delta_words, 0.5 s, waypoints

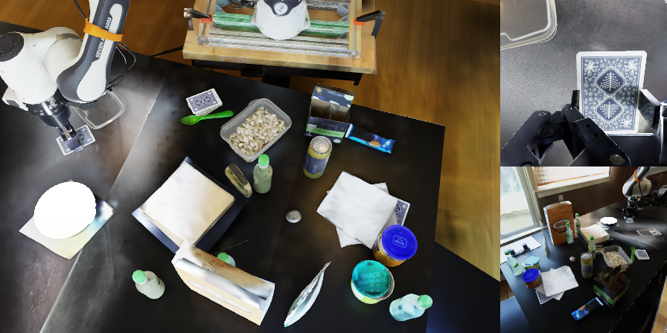R -478 914 539, -3 100 -2, 54 0 -84, 61. Camera 1001, 0 89 45, 100 0 0

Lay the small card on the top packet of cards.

R right 18 up 16 away 12 tipaway 1 ccw 1 tipright 2 close 40
